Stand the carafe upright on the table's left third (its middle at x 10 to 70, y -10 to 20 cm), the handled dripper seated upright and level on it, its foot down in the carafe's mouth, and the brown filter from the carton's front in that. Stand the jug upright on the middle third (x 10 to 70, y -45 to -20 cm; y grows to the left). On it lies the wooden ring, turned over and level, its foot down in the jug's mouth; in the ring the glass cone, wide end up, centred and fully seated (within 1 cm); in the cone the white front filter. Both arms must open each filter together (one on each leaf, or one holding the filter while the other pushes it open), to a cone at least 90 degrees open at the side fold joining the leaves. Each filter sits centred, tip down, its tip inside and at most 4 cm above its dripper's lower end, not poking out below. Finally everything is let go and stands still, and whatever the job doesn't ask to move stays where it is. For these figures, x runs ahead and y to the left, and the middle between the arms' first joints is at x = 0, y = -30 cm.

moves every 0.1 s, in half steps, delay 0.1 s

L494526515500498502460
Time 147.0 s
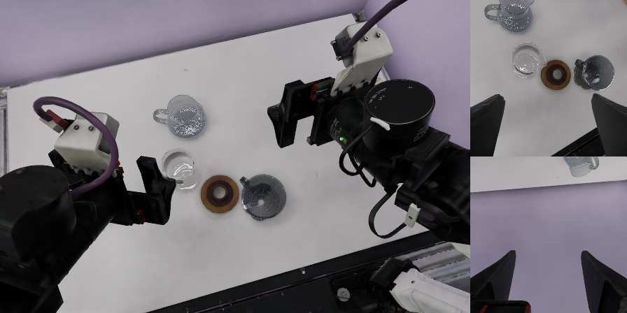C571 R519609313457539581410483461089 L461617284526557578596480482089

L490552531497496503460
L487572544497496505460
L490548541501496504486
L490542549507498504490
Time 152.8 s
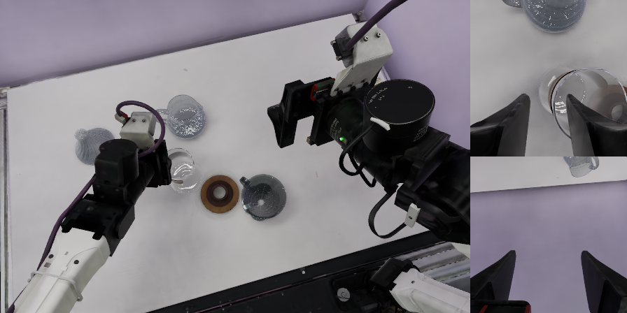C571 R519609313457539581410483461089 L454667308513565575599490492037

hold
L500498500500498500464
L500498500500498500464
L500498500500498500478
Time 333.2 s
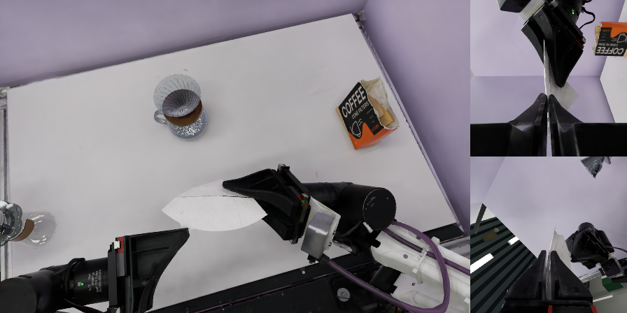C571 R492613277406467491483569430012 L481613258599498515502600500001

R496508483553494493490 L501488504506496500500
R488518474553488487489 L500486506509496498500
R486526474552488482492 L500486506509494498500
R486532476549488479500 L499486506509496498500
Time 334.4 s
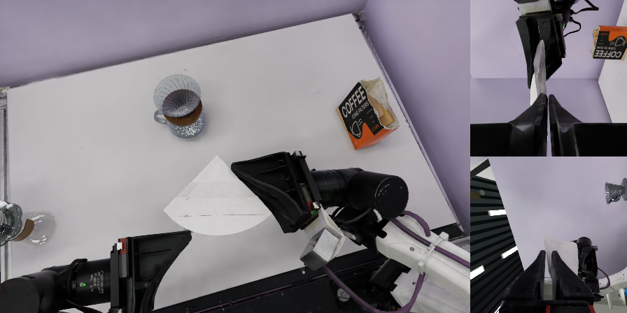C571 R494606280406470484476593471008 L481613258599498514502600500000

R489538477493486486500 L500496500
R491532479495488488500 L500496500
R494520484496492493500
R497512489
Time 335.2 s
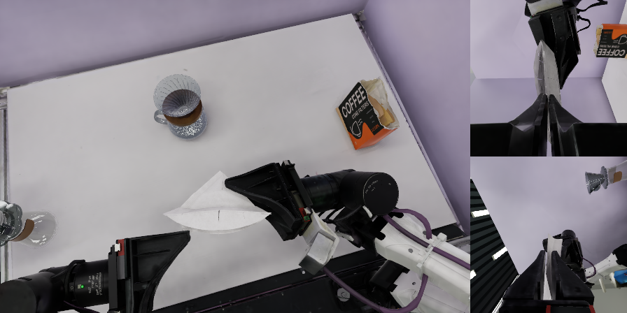C571 R492613276405479476488593466008 L481612257599498514502600502000

R504488509503506505500
R504488507503506505500
R504488507503506505500
R504488507503504505500
R504490507501504504500
R503492505
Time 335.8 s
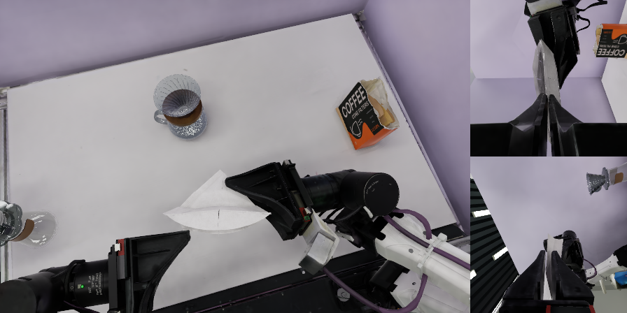C571 R492613276405478477487593466008 L481612258599498514502600502001

R501494504
hold
hold
hold
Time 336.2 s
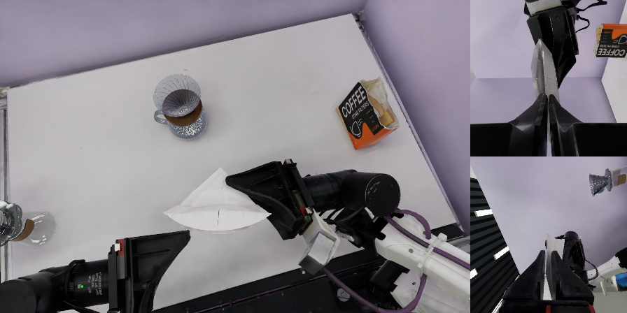C571 R492612277405477478485593467008 L481612258599498514502600502000

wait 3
R500498500513500499500
R500496500528500497500
R500494500540500496500
R499492498549500494500
R497488495553498495500
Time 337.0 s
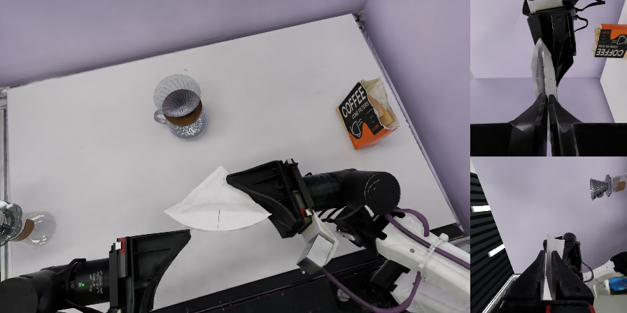C571 R493611277405479477485596477008 L481612258599498514502600501001

R496488493553498493500 L501498496
R496492493553496493500 L501498496
R496496491554496491500
R496500491552496491500
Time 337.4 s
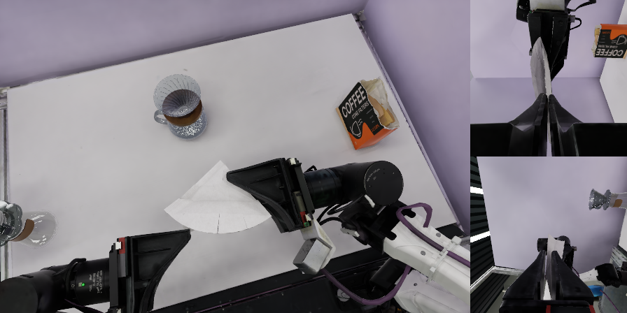C571 R493609278404486475485599501008 L481612258599498514502600501001

R497502489552496489500
R497506489538494489500
R496510491523494491500
R498516491510492492500
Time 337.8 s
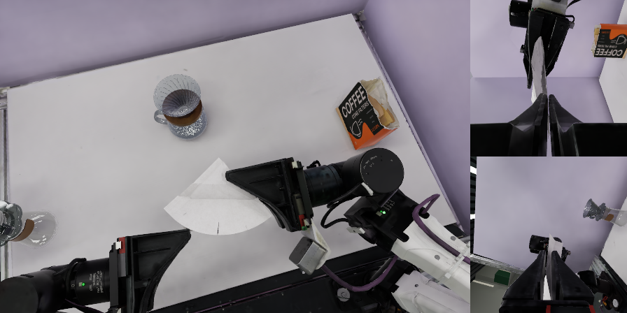C571 R492607278403493475487596524008 L481612258599498515502600501001

R498514491504492493500
R498512491501492494500
R498510491500492494500
R498506493499494496500
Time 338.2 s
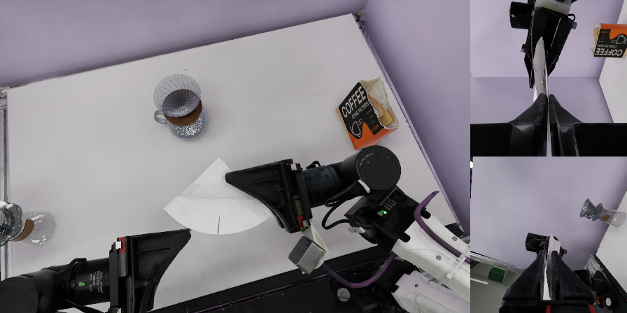C571 R492608277404495474488596527008 L481612258599498515502600501000

R497504495499494496500
R499502496
R499502496
R499504498
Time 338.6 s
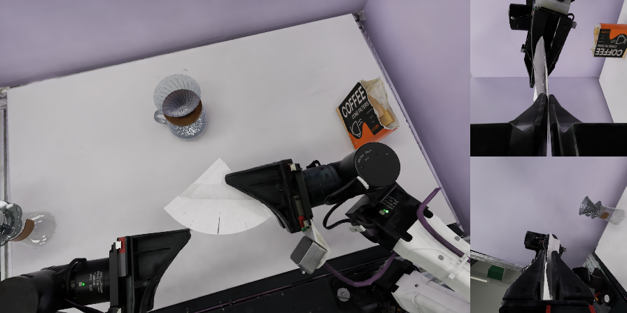C571 R492608277404497472489596527008 L481612258599498515502600501000

hold
hold
hold
hold
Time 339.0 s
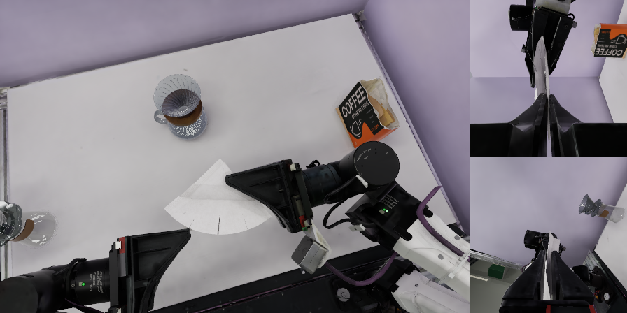C571 R492609277404498471490596527008 L481612258599498515502600501000

hold
R500498502500502502540
R500498502500502502540
R500498502500502502530
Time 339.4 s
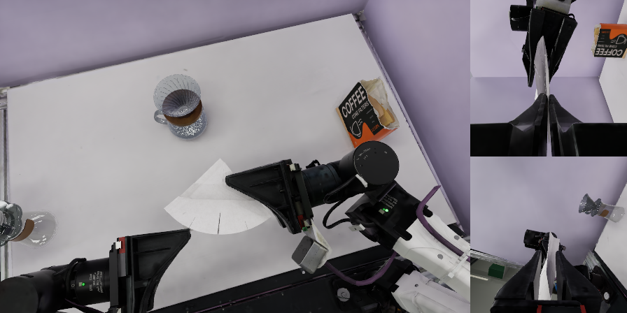C571 R492609277404498471490596527032 L481612258599498515502600501000

hold
hold
R499502504
R500504502
